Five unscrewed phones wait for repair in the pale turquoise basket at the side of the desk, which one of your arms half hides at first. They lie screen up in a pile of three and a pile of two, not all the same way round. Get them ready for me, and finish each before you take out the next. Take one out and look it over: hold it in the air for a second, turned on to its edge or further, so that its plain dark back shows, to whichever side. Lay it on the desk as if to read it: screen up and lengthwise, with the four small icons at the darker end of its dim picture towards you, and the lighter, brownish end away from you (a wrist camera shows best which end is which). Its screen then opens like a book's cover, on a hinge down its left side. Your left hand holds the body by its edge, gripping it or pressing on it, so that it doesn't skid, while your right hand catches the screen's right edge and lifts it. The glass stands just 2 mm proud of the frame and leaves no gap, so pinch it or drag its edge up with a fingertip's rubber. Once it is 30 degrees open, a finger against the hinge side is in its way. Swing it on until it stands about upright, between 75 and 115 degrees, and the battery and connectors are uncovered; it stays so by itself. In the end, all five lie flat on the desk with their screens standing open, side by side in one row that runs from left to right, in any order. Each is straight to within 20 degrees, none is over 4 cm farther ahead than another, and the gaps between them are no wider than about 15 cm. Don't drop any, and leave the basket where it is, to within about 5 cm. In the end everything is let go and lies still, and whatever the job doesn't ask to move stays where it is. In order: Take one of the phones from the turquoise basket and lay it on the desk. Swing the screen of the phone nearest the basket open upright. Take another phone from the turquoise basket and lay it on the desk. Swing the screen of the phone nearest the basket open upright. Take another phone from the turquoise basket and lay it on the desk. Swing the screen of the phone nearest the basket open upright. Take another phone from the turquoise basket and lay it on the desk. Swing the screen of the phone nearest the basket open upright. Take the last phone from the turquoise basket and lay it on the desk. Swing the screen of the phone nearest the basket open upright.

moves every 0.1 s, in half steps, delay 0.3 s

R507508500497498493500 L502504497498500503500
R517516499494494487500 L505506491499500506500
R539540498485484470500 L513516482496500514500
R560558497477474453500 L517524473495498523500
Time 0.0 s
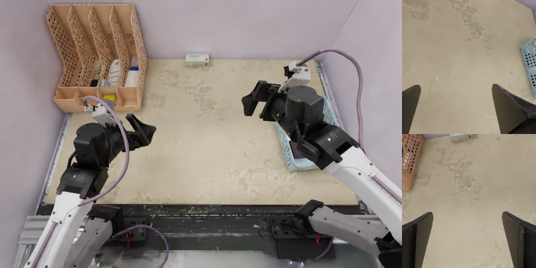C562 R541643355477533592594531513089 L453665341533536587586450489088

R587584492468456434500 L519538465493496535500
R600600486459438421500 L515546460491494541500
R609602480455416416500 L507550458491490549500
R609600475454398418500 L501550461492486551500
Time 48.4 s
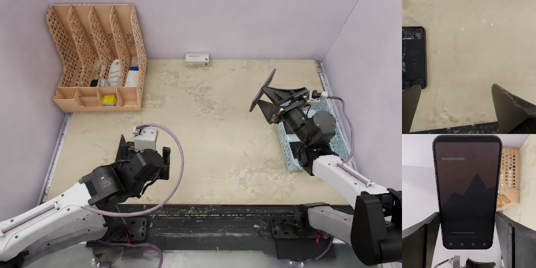C562 R543647361453497588511599509070 L460681322509562578599500488087

R447708383427498339490
R467710389433490342490
R488704397438486348490
R503682410446484369490
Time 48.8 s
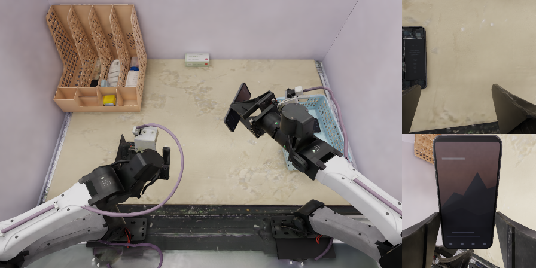C562 R521658346457543579561579490070 L460681322509562578599500488087

R507658420456480389490
R520636440467484419490
R529622457479490438490
R538598476490496459490
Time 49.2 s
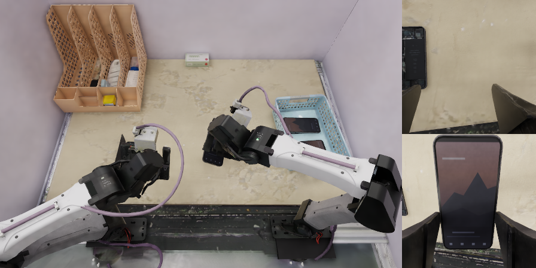C562 R510686331487582556596525487070 L460681322509562578599500488087

R538582488497498470490
R536568494502500478490
R536564494503500480490
R535562496503500480490
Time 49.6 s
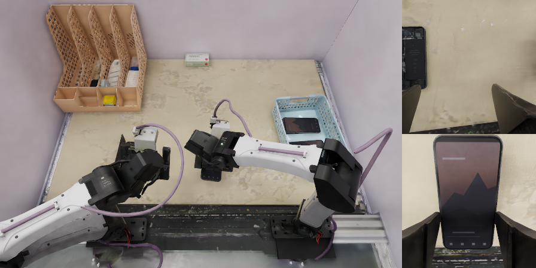C562 R509700326499588547599506491070 L460681322509562578599500488087

R535562496503500480490
R535562496503500480490
R535564496503500480490
R538556495503500480490
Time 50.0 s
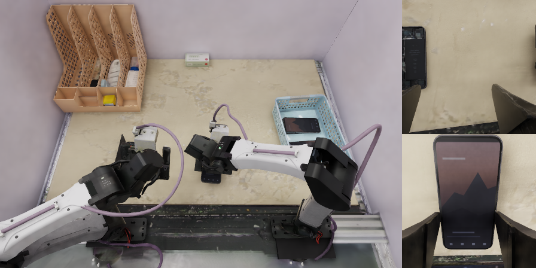C562 R510705326499588547599506490070 L460681322509562578599500488087

R538548495503500480490
R539538493501500479490
R539532493501500479490
R542530493501500479490
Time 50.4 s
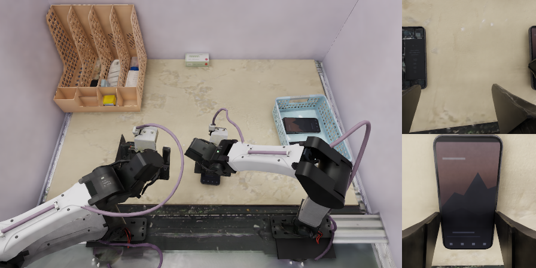C562 R509711326499588547599506490070 L460681322509562578599500488087

R542530493502500478490
R543530491500500477490
R546530490500500477490
R543528491499500478490
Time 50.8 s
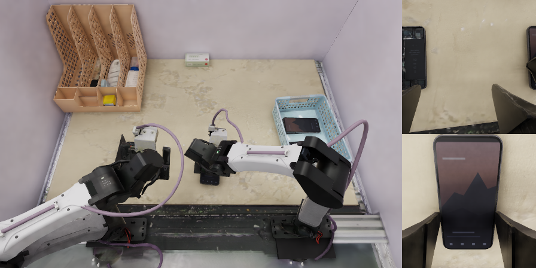C562 R509711327498588548599507490070 L460681322509562578599500488087

R535518493500500484490
R522508495500500488490
R516506493498500492490
R511506493497500493490
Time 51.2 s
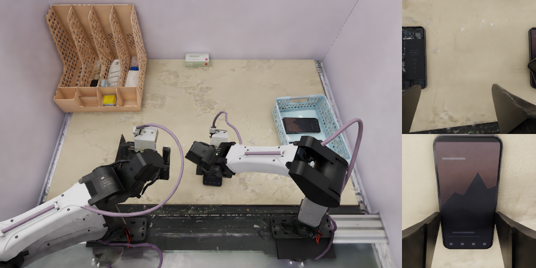C562 R512714327503588548599502490070 L460681322509562578599500488087

R510506492496500495490
R509506494
R509506494
R508506495
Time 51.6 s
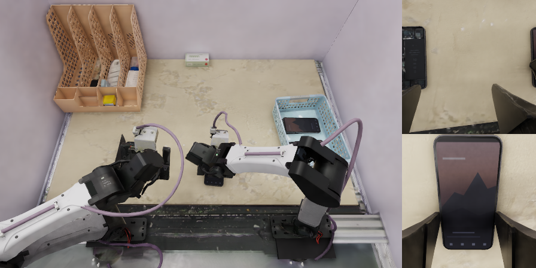C562 R513714327505587549599500490070 L460681322509562578599500488087

R508506495
R508506495
R508504495498500496520
R508504495498500496519
R508504495498500496519
R500500500500500500500
R500500500500500500500
R500498500
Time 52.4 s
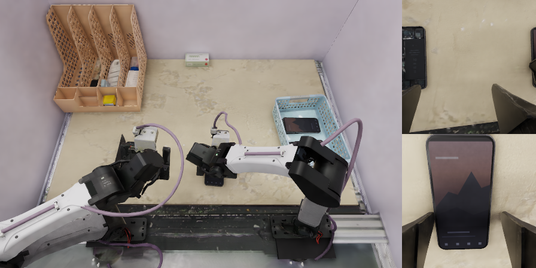C562 R515714326508587549599496490087 L460681322509562578599500488087

hold
R494502499498500503500
R489504498497498505500 L499500502
R486496501498500508500
R482486503499500509500
R484474511494500510500
R485464517489500510500
R485460540468502511500 L516500500
R478456566452504517500 L532500501
R473464587437504522500 L578500503
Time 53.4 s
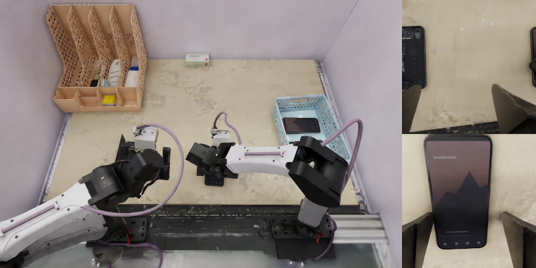C562 R516713325510588547599493490088 L460681322509562578599500488087

R477476584428502522500 L615494507
R477482556435496521500 L650486515509492494500
R475484534444492522500 L666482519512486488500
R475476506464492520500 L669504519514484485500
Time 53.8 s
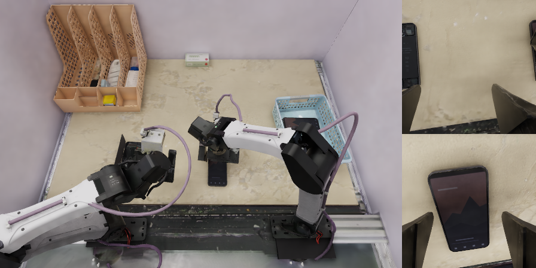C562 R517711339513596523598491484088 L468684320510566574598504483087

R471468498480494521500 L671520520515484483500
R469468500495496520500 L649546521516486486500
R469470509501498522500 L628560520515488488500
R465472519505500522500 L586558517514488485500
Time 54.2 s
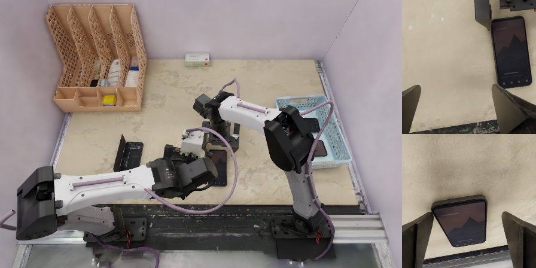C562 R519712342512599499598488488088 L494689321509567574598506483087

R464472520506500520500 L557552518514490485500
R468474522509500520500 L533534515514490485500
R473476521509500515500 L517524515512492488500
R483484516507500511500 L505514510510492495500
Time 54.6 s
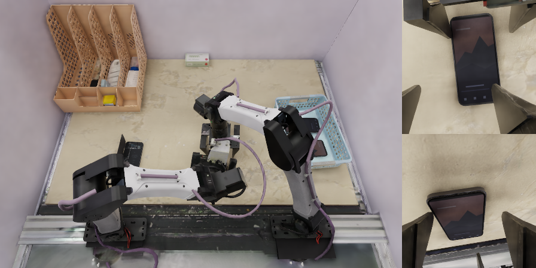C562 R518712341510599495599489489088 L509703321508566575599505485087

R488484512506500509500 L499502509509494496500
R491484511506500506500 L499496509508494498500
R495486509505502503500 L495494509509494501500
R499490506 L493494507508494502500
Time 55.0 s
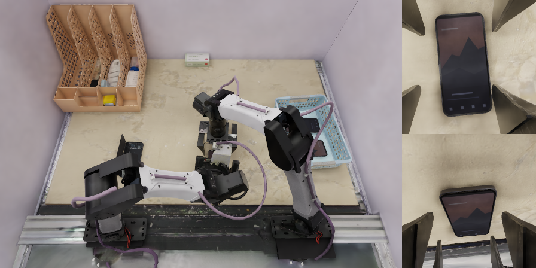C562 R515711342506600496599494489088 L512707322510564576599501486087

L491496506508494502500
R504502500 L492496505506496501500
R504504500 L493498503
R504504500 L495498501
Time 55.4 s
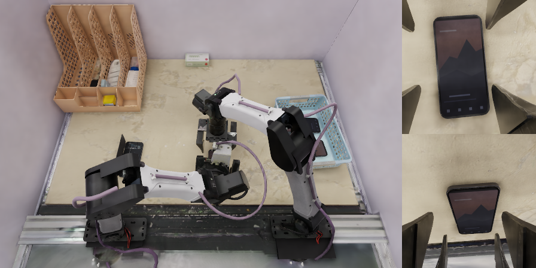C562 R514708343503600498599497489088 L512707323510563577599500487087

R504504500 L495500501
R504504500 L496502500
R504504500 L497502498
R503504499 L497502498
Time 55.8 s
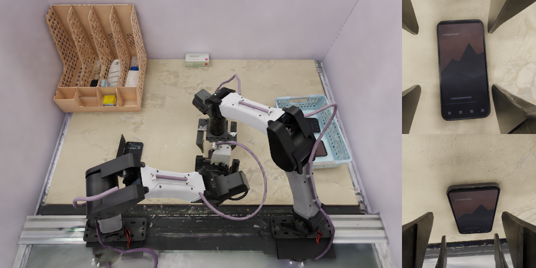C562 R514708343503600498599497489088 L512706323509561579599500489087

R503504499
R503504499
hold
hold
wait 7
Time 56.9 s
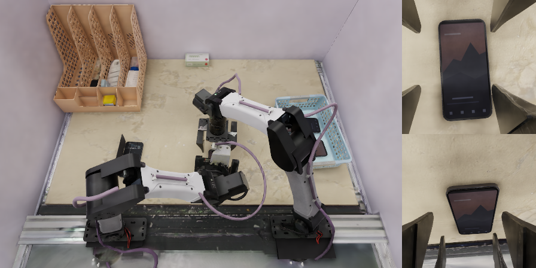C562 R514708343503600499599496489088 L511706323508561579599501489087

hold
L504504498500494500500
L509506496500490500500
L516514496500486500500
L523516500503486499500
L521514504504486498500
L513512506504490498500
L512510507505492496500
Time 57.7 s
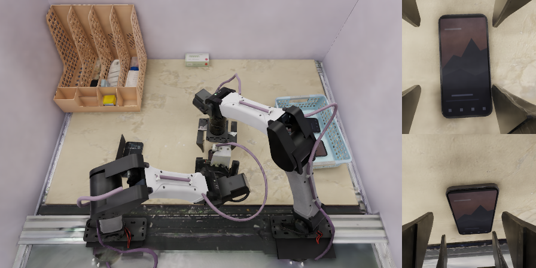C562 R514708343503600499599496489088 L512709322505563578600502492087

L512510507507496497500
L512508507507496497500
L512508507507498497500
L512508507505498496500
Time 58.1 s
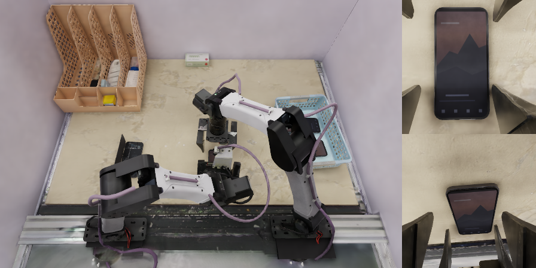C562 R514708343503600499599496489088 L513711321502563578600502495087

L514506508506498494500
L511506509507498497500
L509506508507498497500
L505506508505498499500
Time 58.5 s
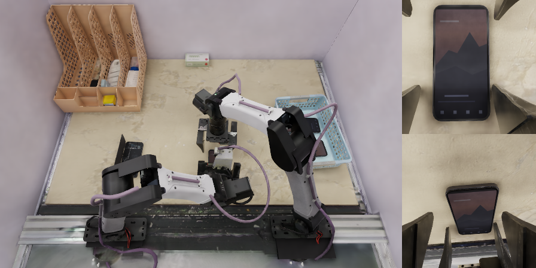C562 R514708343504600499599496489088 L513712321502563578600503495087

L505504508505498499500
L505504508
L504504505
L502502504
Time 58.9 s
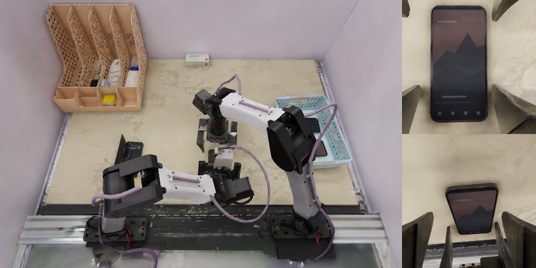C562 R514709343504600499599496489088 L514712321503562578600502495087

hold
hold
hold
hold
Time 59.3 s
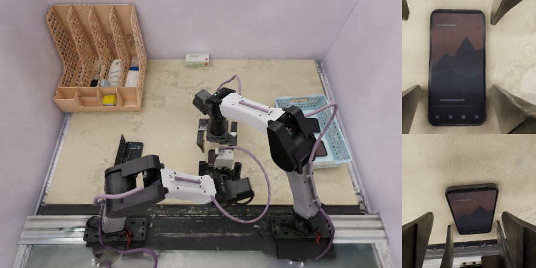C562 R514709343504600499599496489088 L514713322503560580600501496087

R502500501500496500500 L493520489490500505500
R504500500502492501500 L485538479482502510500
R507504500502488501500 L478554468475504515500
R510506499502486501500 L469570458467508520500
R504510505503488502500 L472568457468508518500
R499512509507492504500 L471566459470508519500
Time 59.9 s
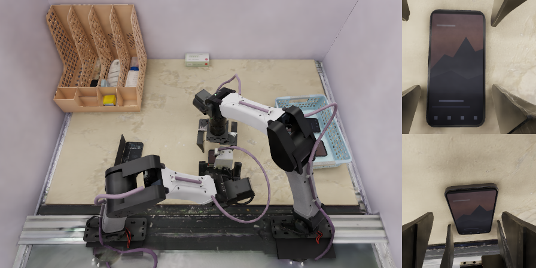C562 R515709342505600498599495490088 L514713322503560580600500497087

R497516512507494504500 L472566457470508519460
R497520512505496503500 L471566459470508519460
R495520511505496503500 L469566458470508519460
R496524510 L467566454467510520460
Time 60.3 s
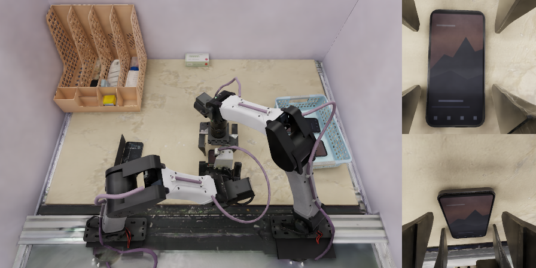C562 R516712341505600497600495493088 L514713322502560580600500497083

R502524504 L467564454467510520460
R502522504500496500500 L469562458468508518460
R501516503 L468562457468508518490
R500512504 L469562458468508518490
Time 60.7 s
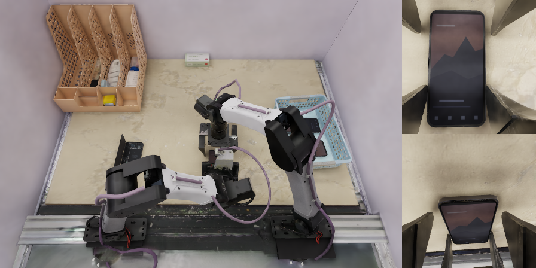C562 R516715342504600499600496493088 L515713322503560580600500497069

R500512504 L470562456468508518490
R500512504 L469562455468508518490
R500512504 L470562456468510518490
R500512504 L470562456468510518490
R500512504 L469562455468508518490
R500510504 L470562456468508518490
R500510504 L470562456468508518490
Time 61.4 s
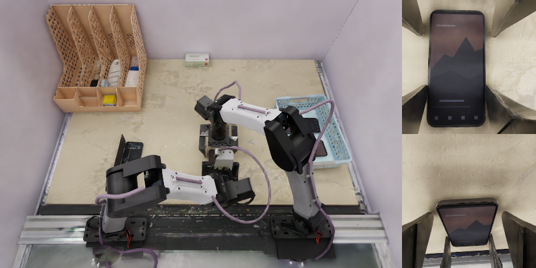C562 R516715342504600499600496494088 L515713322503560580600500497069

R501510503 L468562457468508518490
R501510503500500500478 L469562455468510518490
R502510504500500500478 L470562456468510518490
R505508503499500497483 L469562455468510518490
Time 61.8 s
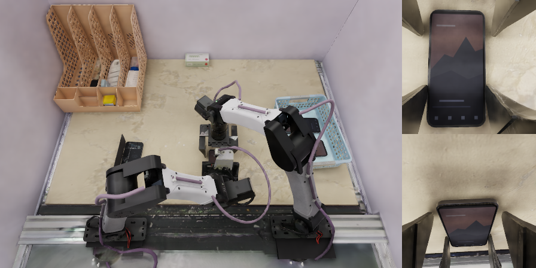C562 R516715342503600499600497495088 L515713322503560580600500497069

R506508501501502494500 L470562456468510518490
R504508500501502494500 L470562456468510518490
R504506500501502491500 L470562456468510518490
R507506500502502489507 L470562456468510518490
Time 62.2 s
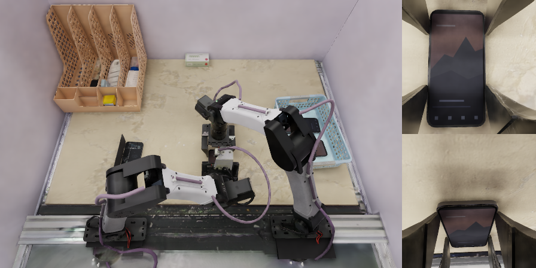C562 R516715342503600499600497496070 L514713322502559580600500497070

R509506501504502486500 L472562455468510518490
R511504502506502483500 L472562455468510518490
R512502503507502476500 L470562456468510518490
R512500503509502473500 L470562456468510518490
R514500504512502470500 L470562456468510518490
R515498502514502469500 L470562456468510518490
R517498503514502469500 L470562456468510518490
R521496501515502464506 L470562456468510518490
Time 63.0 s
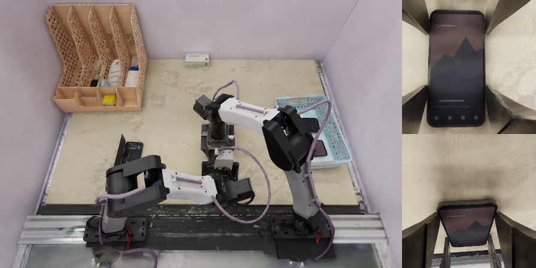C562 R516715342507600499600493496070 L514713323502559580600500497070

R522496502515500460500 L470562456468510518490
R522492502516500454500 L470562456468510518490
R524488498520498449500 L470562456468510518490
R522488499518496448500 L472562455468510518490
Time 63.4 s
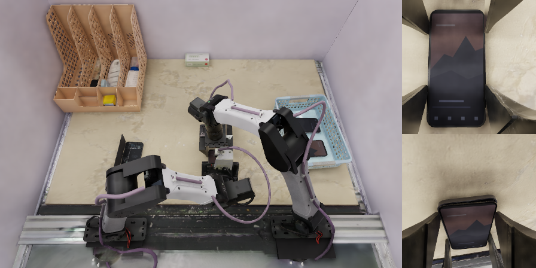C562 R516714342517599504599484496069 L514713323502559580600500497070

R518490497515496448500 L470562456468510518490
R512496500510498457500 L470562456468510518490
R506500501506498466500 L470562456468510518490
R506504501506498478500 L470562456468510518490
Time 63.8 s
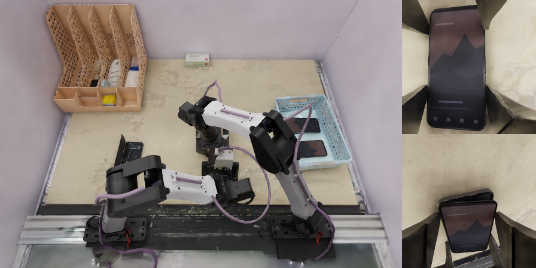C562 R515712342533594510594467496070 L514713323502559580600500497070

R503508502506498487500 L470562456468510518490
R506510501506498490514 L470562456468510518490
R505510503505498491508 L470562456468510518490
R498500503505498496509 L470562456468510518490
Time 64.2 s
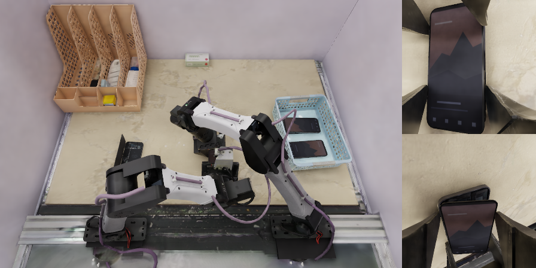C562 R515711342542590511591458496070 L514713323502559580600500497070

R485496502502496504500 L470562456468510518490
R468480511502494532505 L472562455468510518490
R450464516501490559505 L470562456468510518490
R446452519499488602500 L470562456468510518490
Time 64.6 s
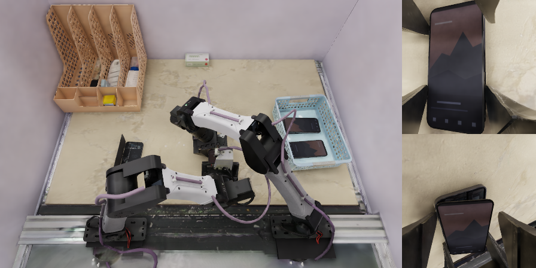C562 R516710342544589512590456497079 L514713323502559580600500497070

R442438523498486637500 L470562456468510518490
R456422522501484653500 L470562456468510518490
R459408529504484659500 L470562456468510518490
R467424524507484650485 L470562456468510518490
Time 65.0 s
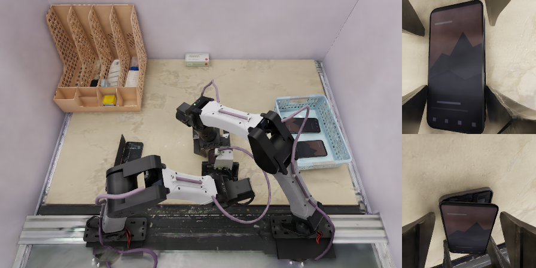C562 R517712341519598506598481500083 L514713323502559580600500497070

R477442514505484637485 L470562456468510518490
R482464506503486603480 L470562456468510518490
R485470505505490576491 L470562456468510518490
R476462509510490548494 L470562456468510518490
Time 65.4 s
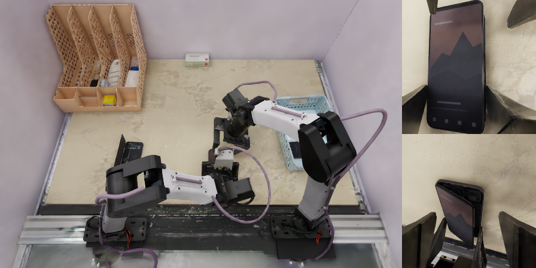C562 R522709343464593504593536494075 L514713323502559580600500497070

R476468502510490530500 L472562455468510518490
R477470500507490519500 L470562456468510518490
R479470499507492516500 L470562456468510518490
R480470497506492513500 L470562456468510518490
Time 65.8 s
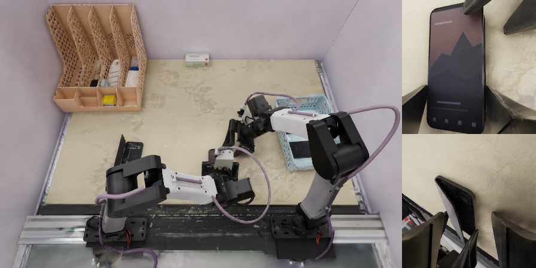C562 R525711343438579503578561491061 L514713323502559580600500497070

R480470497505492515500 L472562455468510518490
R480470497505492515500 L472562455468510518490
R480470497505494515500 L470562456468510518490
R482472498504494512500 L470562456468510518490
R486476501504496509500 L470562456468510518490
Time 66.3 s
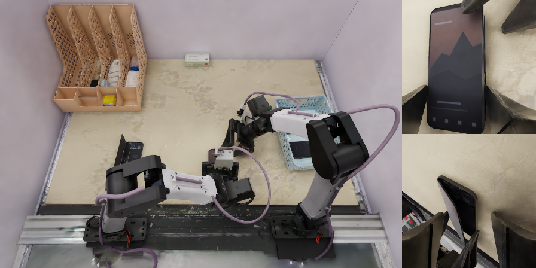C562 R524711343437578503578563492061 L514713323502559580600500497070

R490480501506498506500 L470562456468510518490
R493482503505498503500 L470562456468510518490
R495486504 L470562456468510518490
R497494501 L470562456468510518490
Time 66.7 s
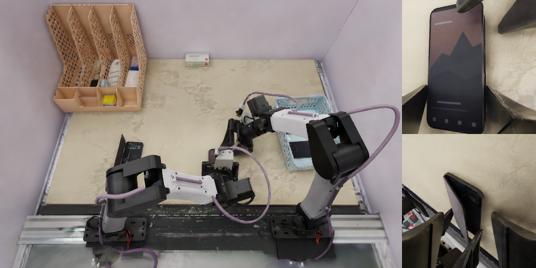C562 R523709343434575501575566493061 L514713323502559580600500497070

L470562456468510518490
L470562456468510518490
L470562456468510518490
L470562456468510518490
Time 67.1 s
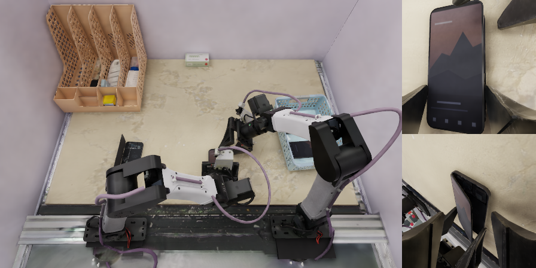C562 R522707343433574503574567495061 L514713323502559580600500497070

L470562456468510518490
R485502493500496500500 L478566451466510514490
R469502486500492500500 L487568448463512510490
R458502484500494500500 L487568448463512510504
R454502486 L486568449463510510500
R463494499 L484570450464510513500
R473486509499506497500 L482570449464510513500
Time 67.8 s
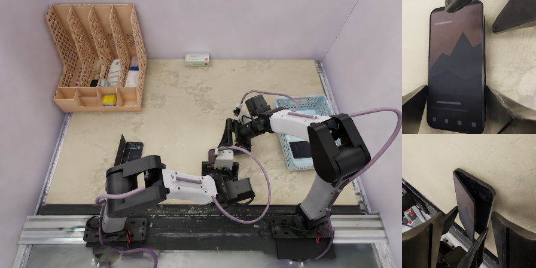C562 R519707340433574500574567499061 L514713323502559580600500497070

R482478515499508497500 L482570449464510513500
R483470520502508497500 L483570452464510513500
R479464515499508497500 L483570452464510513505
R476460513499506497500 L483570452464510513500
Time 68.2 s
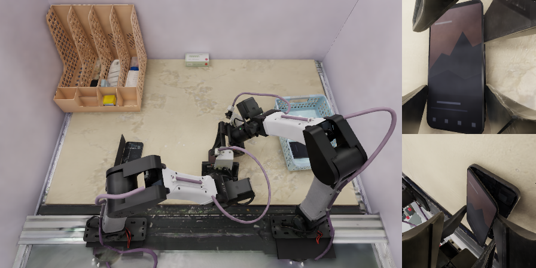C562 R514706338432574498574568500061 L514713323502559580600500497070

R469452512501506498500 L481570451464510513500
R462448512 L481570451464510513500
R459452513503506502500 L481570451464510513506
R458456512502506504500 L481570451464510513500
